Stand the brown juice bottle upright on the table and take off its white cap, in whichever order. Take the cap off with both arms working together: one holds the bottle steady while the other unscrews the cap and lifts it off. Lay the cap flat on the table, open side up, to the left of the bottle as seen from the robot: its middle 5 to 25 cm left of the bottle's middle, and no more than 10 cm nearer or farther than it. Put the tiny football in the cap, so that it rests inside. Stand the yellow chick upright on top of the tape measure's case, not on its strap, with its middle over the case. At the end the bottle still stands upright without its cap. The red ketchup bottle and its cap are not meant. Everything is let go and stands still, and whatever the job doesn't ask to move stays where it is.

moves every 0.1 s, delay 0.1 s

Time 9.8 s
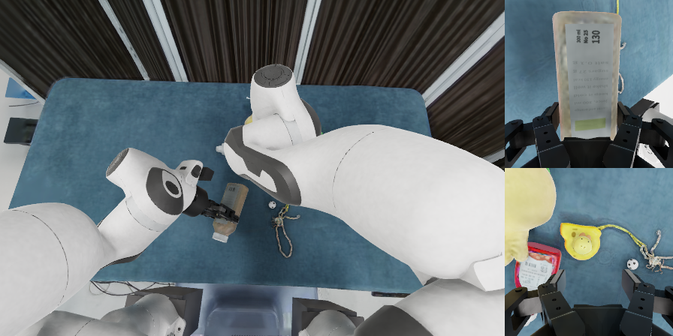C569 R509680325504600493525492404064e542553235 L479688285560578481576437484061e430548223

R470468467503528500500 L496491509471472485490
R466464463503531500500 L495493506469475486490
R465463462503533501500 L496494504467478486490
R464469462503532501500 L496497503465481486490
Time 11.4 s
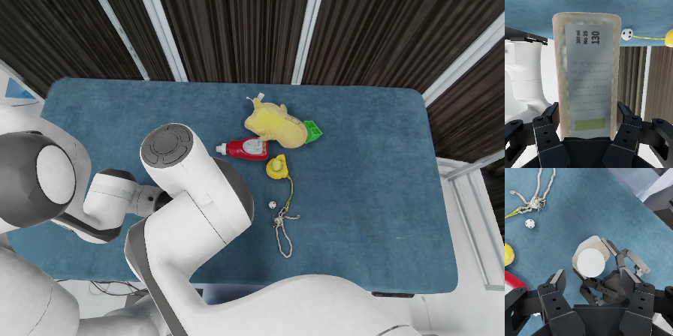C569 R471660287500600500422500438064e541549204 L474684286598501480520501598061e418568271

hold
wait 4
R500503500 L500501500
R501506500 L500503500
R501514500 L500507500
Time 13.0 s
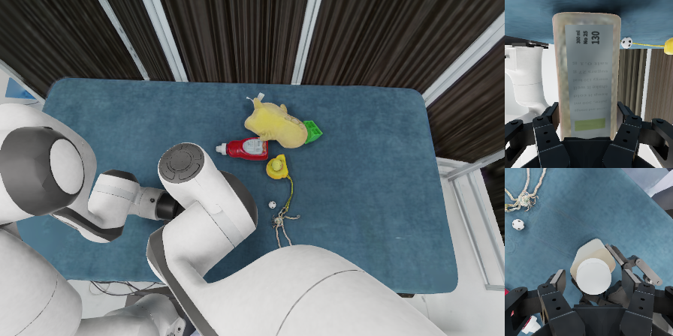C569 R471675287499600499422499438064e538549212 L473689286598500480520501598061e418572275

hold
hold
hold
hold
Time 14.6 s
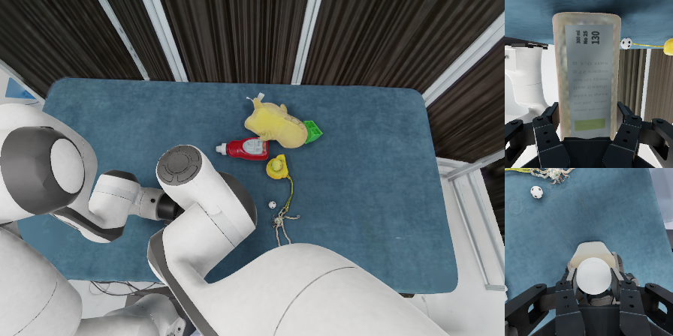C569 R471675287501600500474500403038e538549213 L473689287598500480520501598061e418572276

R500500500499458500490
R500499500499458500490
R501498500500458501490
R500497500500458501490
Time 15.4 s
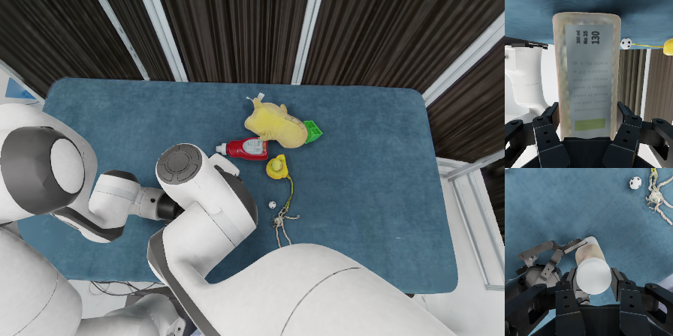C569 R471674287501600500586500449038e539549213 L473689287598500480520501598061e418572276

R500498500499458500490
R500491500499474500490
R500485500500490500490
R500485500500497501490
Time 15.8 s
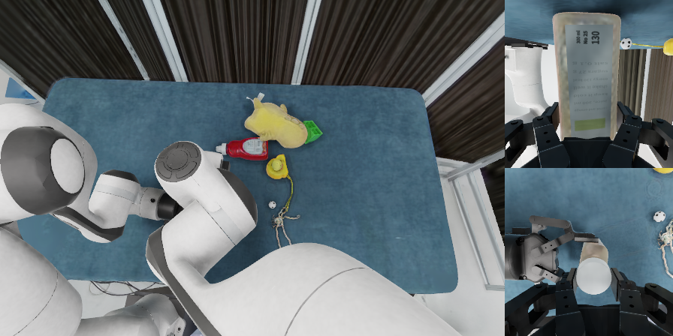C569 R471672287501600500599499486038e540549212 L473689287598500480520501598061e418572276

R501491499
hold
hold
hold
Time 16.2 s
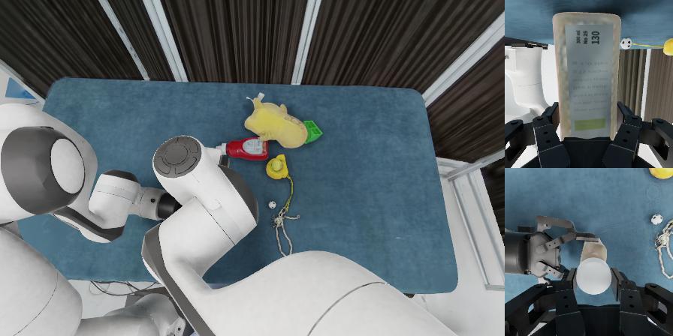C569 R471669287500600500599500488038e541549210 L473689287598500480520501598061e418572276

hold
R500491499 L499500500500500500524
R500483500 L499500500500500500524
R499477501501500510490 L499500500500500500524
R498479503502500520490 L499500500500500500518
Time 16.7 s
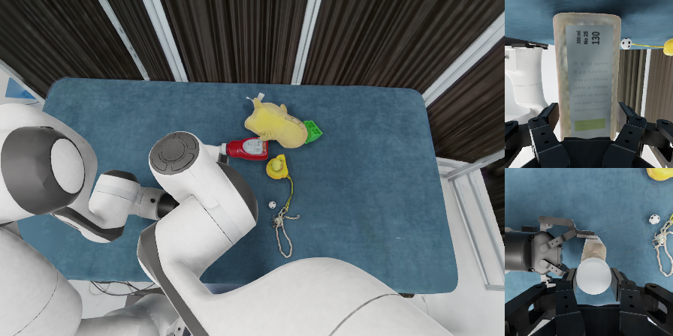C569 R471664287498600500599502488038e543548207 L473689287598501480520501598072e418572276

R501487504504499528490 L493498502500500500509
R500492503504499530490 L487497503
R497495504503500532490 L472492507
R498495505503500531490 L461489508
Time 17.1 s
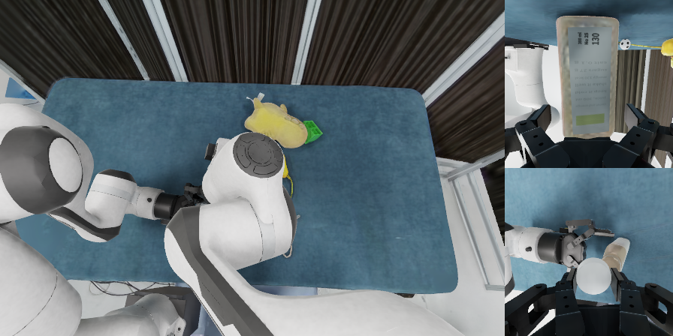C569 R470658289455589505588546489038e553549200 L468689288598501480520501598085e416571274

R498495505504500531490 L465469511500498499500
R498495505504500531490 L477452512500497499500
R498494506504500532490 L492440511500497500500
R498494507504500533490 L497441510500497501500
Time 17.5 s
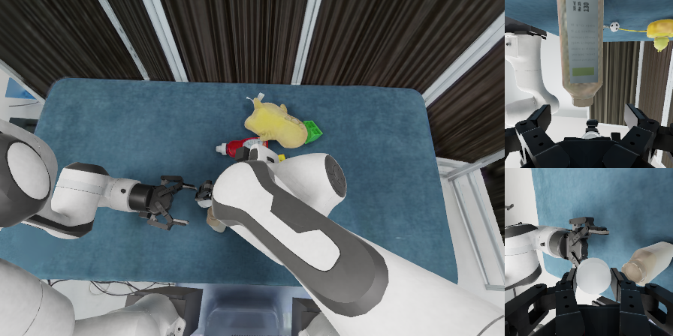C569 R469655291425566508565576492038e559549203 L457675292599500483517500599085e413565265

R500496508504501532490 L498449507500496500500
R500497506504500530490 L499454507500496500500
R500496506503500528490 L499469505
R500497506503500526490 L499480504
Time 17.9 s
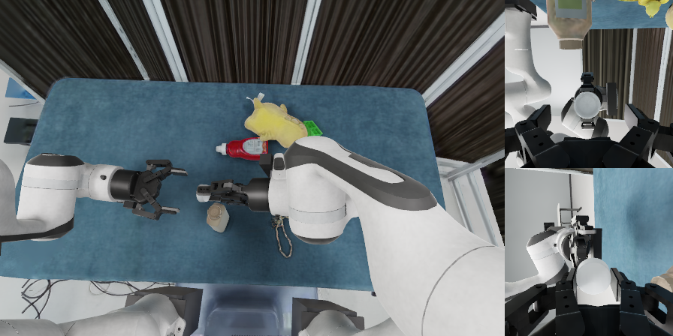C569 R468652293404524511524597497038e557549213 L456654296599500488512500599085e415554247

R500500504502500518490 L500494502
R500501503501500511490 L500498501
R499498502501500504490
hold
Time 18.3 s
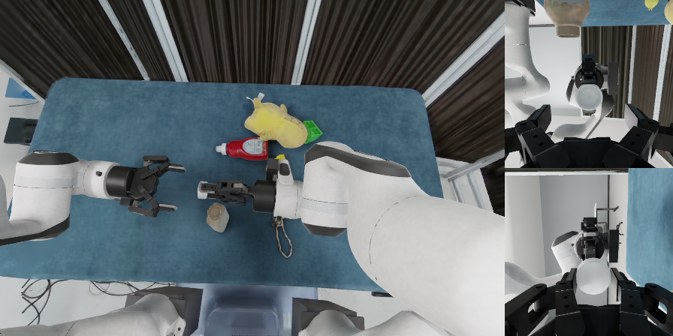C569 R468651295401501511501600499038e548550225 L456651296599500488512500599085e416553243

R501502500
hold
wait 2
L507499500500499500475
L515499500500499500475
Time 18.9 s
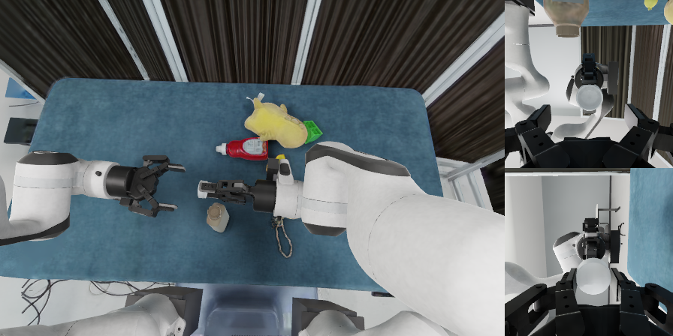C569 R468651295401500511500600500038e548550225 L457651296599500488512500599082e416552242

L526499498500500500478
L530500498500500500487
L522501499
L513501499
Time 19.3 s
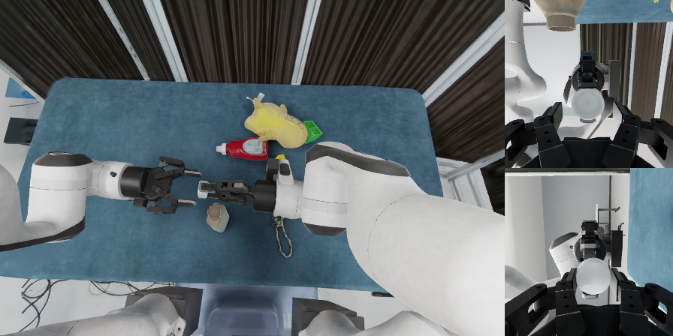C569 R468651295401500511500600500038e548550225 L467651295599500489511500599060e418552240

L503500500
hold
hold
hold
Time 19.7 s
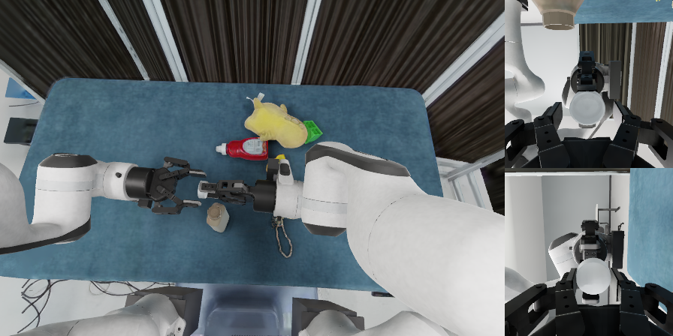C569 R468651295401500511500600500038e548550225 L468651295599500489511500599060e419551240

L501502500500500501460
L501502499500500501460
L501501499500500500460
L500500500500500500460
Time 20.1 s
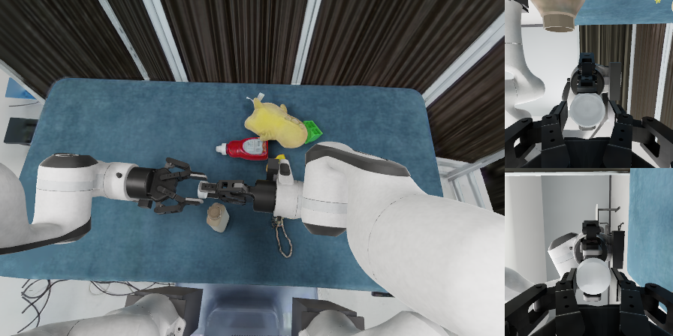C569 R468651295401500511500600500038e548550225 L468651295599500489511500599039e419551240

L500500500500500500461
L500500500500500500463
L500500500500500500463
R500500500500500500519 L500500500500500500463
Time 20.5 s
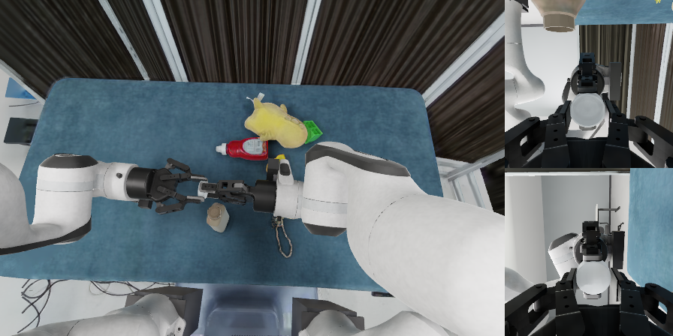C569 R468651295401500511500600500038e548550225 L468651295599500489511500599037e419551240

R500500500500500500519
R507500499500500500519 L493500501
R515500499500500500511 L485500502
R529505498503500494500 L472508503501501506490
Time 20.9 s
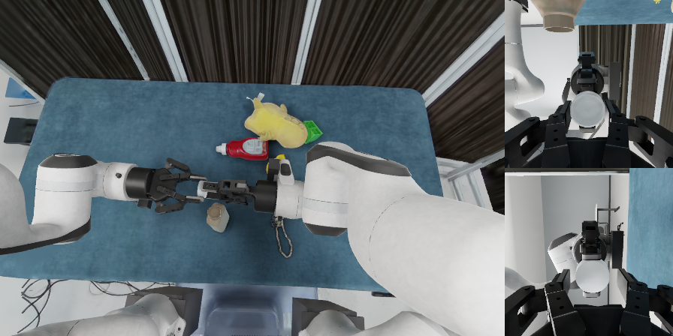C569 R471652295401501511501600500057e550550223 L466651296599501489511500599037e419551239

R538510498506500488500 L465517504501501512490
R534517500509498478500 L473527504502501521490
R525521502511497473500 L485531502502500526490
R517524504511495470500 L493534501503500528490
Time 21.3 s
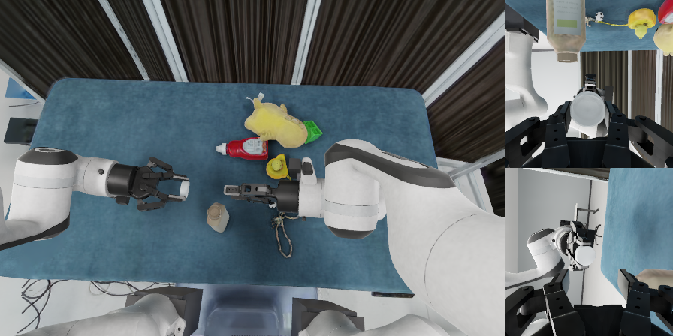C569 R484658295403523511524597511056e556549217 L455660298597523489511500599037e418551237

R517525503510494471500 L493534500503500527490
R520525503509492471500 L489536501502500528490
R520524504509492472500 L490535502502500528490
R520524504508490472500 L491534502503500528490
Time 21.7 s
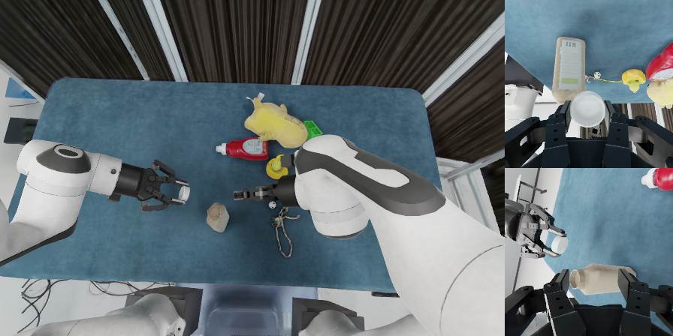C569 R493670297424564509563571531056e558548210 L450676299576564491511500599037e423548226

R520525503507489472500 L490536501503500528490
R520526504505488471500 L489535501502500528490
R521525505505488471500 L489534502502500528490
R522525505503487471500 L488534503503500528490
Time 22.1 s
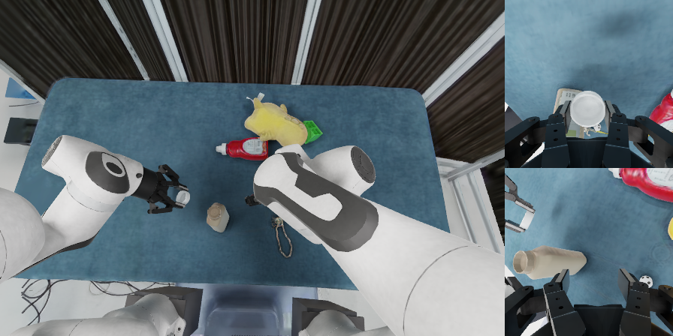C569 R500679298451587505578541548056e553548212 L446689300549587495511500599037e426548224

R522525504502487471500 L488536503503501528490
R521522505500487474500 L489533502502500525490
R518520505500488476500 L489529503501500523490
R514513504499492484500 L491520502501500517490
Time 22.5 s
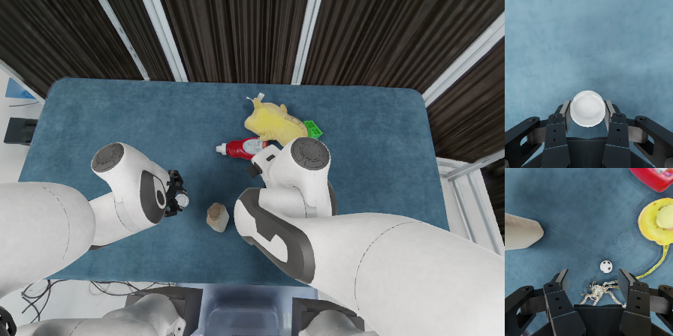C569 R510690299491600501575506566056e546549219 L442703301510599499511500599037e430550233

R508508503499496489500 L493513502501500512490
R503502501499498496500 L497506501501500505490
L499502501
hold
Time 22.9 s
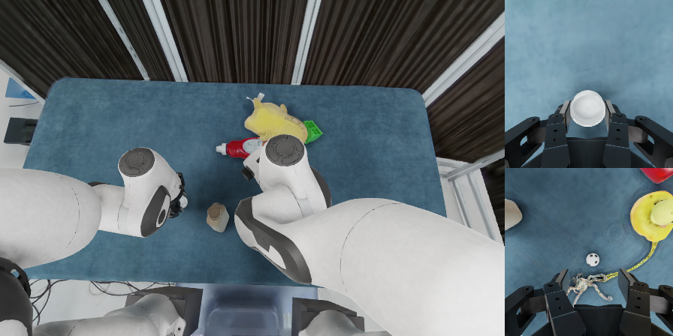C569 R512692300500600500572500569056e544550222 L440707302500600500511500599037e429551239

hold
hold
R501509500500500500490 L499502500
R501517500500500500490 L499503500
R501533500500500500494 L500507500
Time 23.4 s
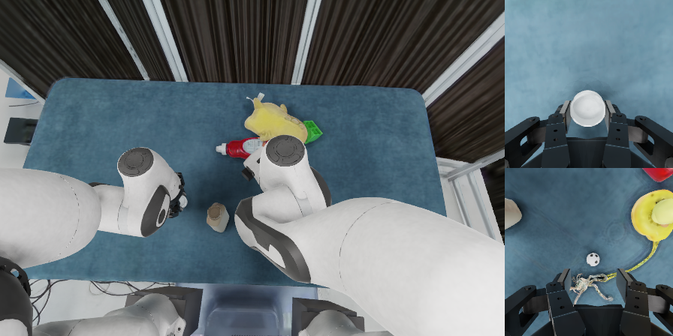C569 R512695300500600500572500569046e542551226 L440707301500600500511500599037e429551240

R500542500 L500510500
R499536500 L500511501
R499525502 L499510501
R499510503 L500507501
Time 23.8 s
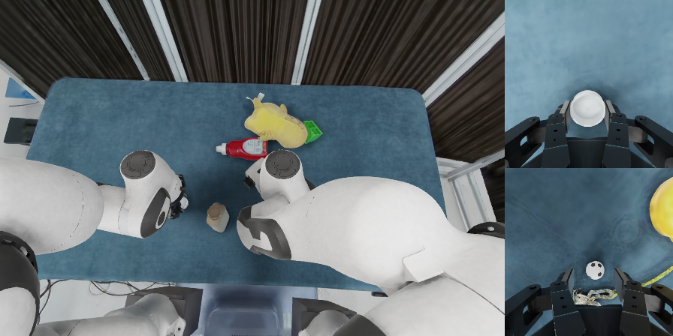C569 R512709299500600499572500569046e537555237 L440710301500600500511500599037e428552244

R500507502 L501505500
R499504501 L501502501
hold
hold
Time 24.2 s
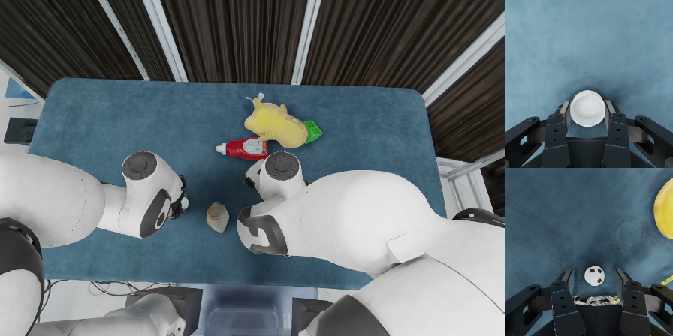C569 R512711299500600499572500569046e536556240 L440712302500600500511500599037e428553246

hold
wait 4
R500501500500500500460 L500500500500500501523
R500501501500500500460 L500500500500500501523
R500500501500500500460 L500493500500500500523
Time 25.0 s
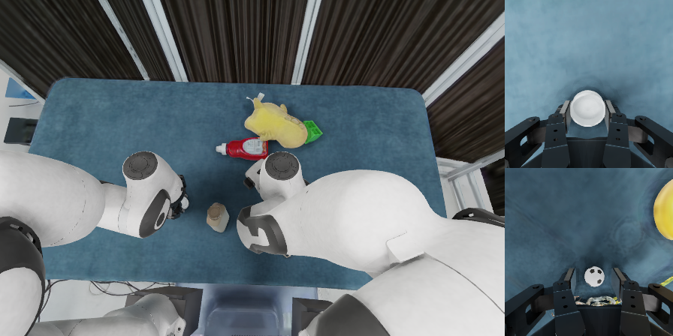C569 R512711300500600500572500569032e536556240 L440712302499600500511500599044e428553245

R500499500500500500468 L499486500500500500516
R501492499500500500478 L495467499500500500508
R501485499500500500479 L492454497
R497467501500500500479 L471454497
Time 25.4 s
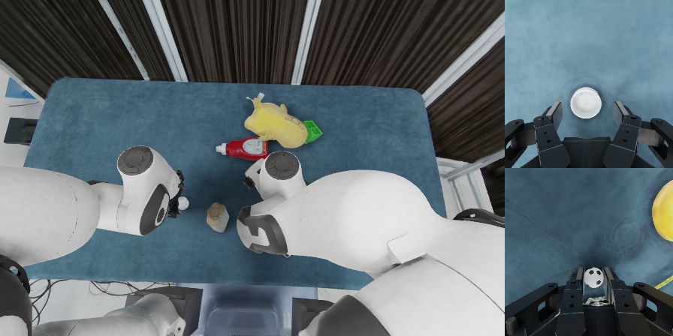C569 R512710300500600500572500569021e537555238 L439704302500600500511500599060e429551237

R494455503500500499479 L452464496
R475457513 L438474497
R458468521 L441474498
R444482527 L445471499
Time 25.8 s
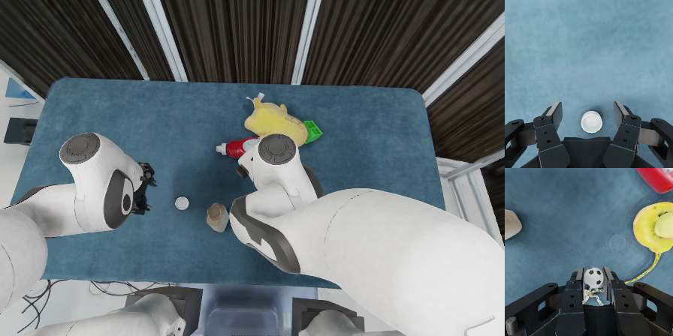C569 R502692305500600501572500569021e540552228 L417688302500600500510500599060e429548215

R446485528 L444471498
R445489522 L447475498
R442493515 L452477498
R439503501 L469485499
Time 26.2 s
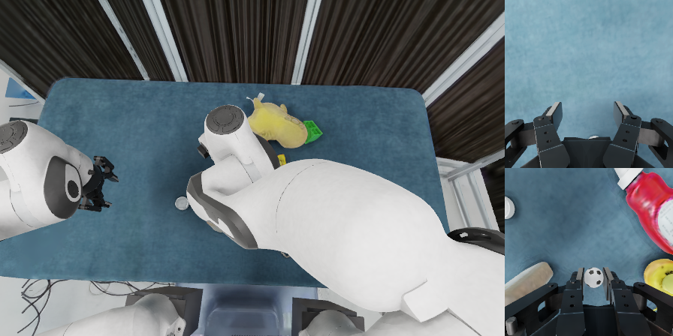C569 R478688314500600500572500569021e532555235 L395677302500600500511500599060e428549209

R440507494 L480489498
R444514484 L494496498
R446517479 L497498499
R453518478
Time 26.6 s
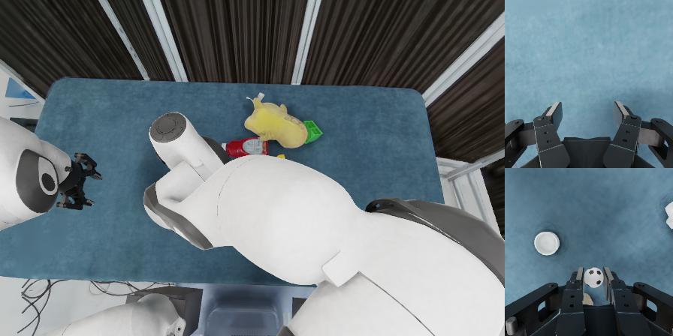C569 R454693308500600499572500569021e522561241 L390674302500600500511500599060e428549209

R456516481
R471510489
R482506493
R495502499
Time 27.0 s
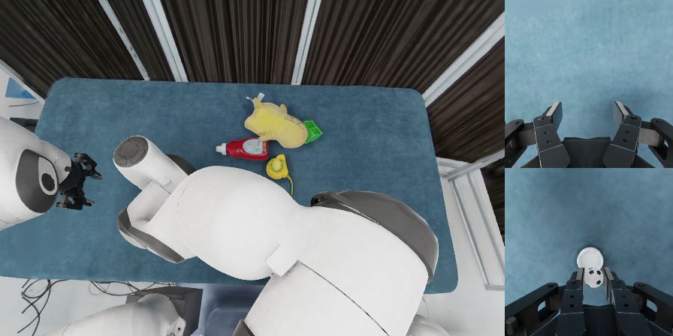C569 R440698301500600499572500569021e516565244 L390674302500600500511500599060e428549209

hold
hold
hold
hold
hold
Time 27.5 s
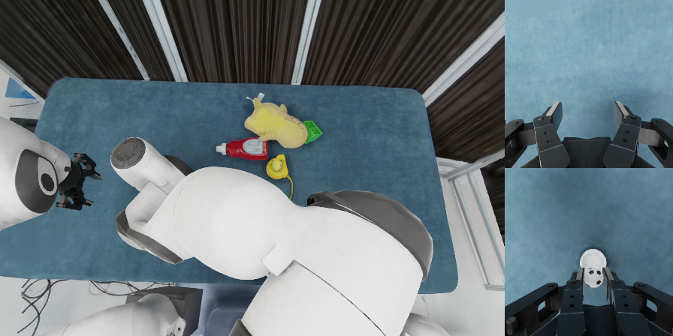C569 R440698301500600500573500569021e515566244 L389674302500600500511500599060e428549209

R500503500
R500507500
R499515500
R499521500
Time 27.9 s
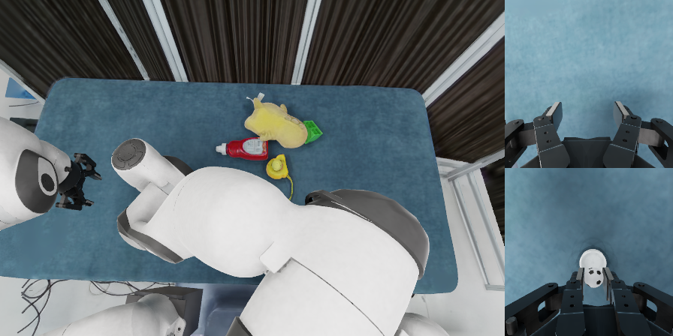C569 R440701301501600500573500569021e514567245 L390674302500600500511500599060e428549209

R499520500
R499515501
R499507501
R499504501
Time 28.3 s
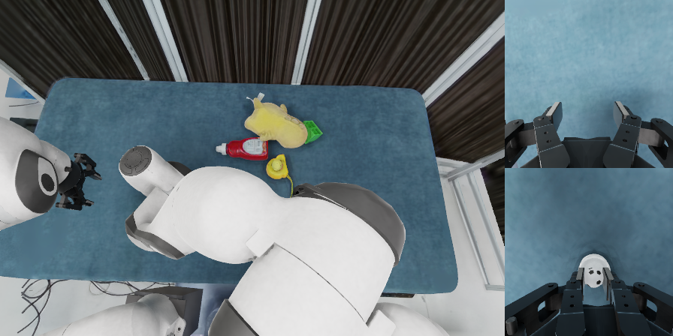C569 R440707301501600500573500569021e512570247 L390674302500600500511500599060e428549209

hold
hold
hold
hold
R500500500500500501521
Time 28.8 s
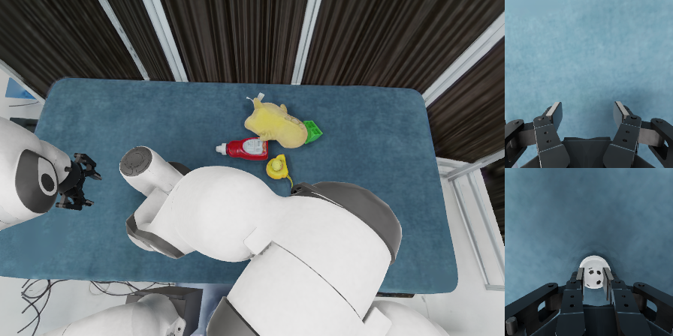C569 R439708301501600500573500569021e511570248 L390674302500600500511500599060e428549209

R500500500500500501521
R501493499500500500521
R501487499500500500513
R501469499
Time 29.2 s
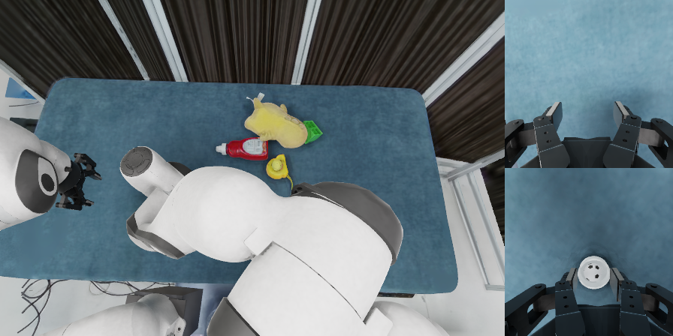C569 R439706302500600501573499569042e513569246 L390674302500600500511500599060e428549209

R501459498
R501452498
R501454498
R501470499
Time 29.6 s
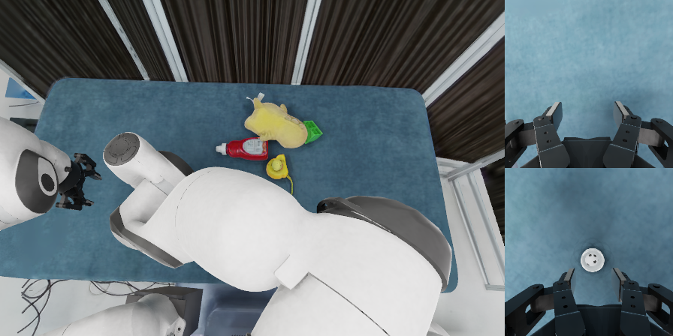C569 R439687302500600501573499569042e518563241 L390674302500600500511500599060e428549209

R501481500
R501495499
R500498499
hold
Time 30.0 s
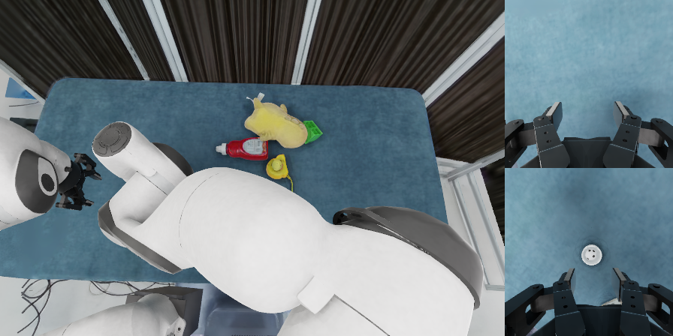C569 R439683302500600500573500569042e520560238 L390674302500600500511500599060e428549209

hold
hold
hold
hold
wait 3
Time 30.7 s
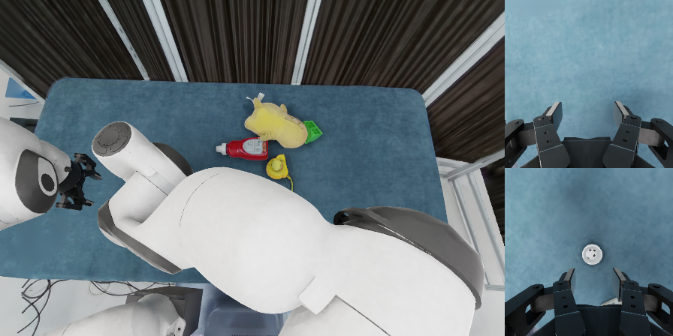C569 R439683302500600500573500569042e520560238 L390674302500600500511500599060e428549209

hold
hold
hold
hold
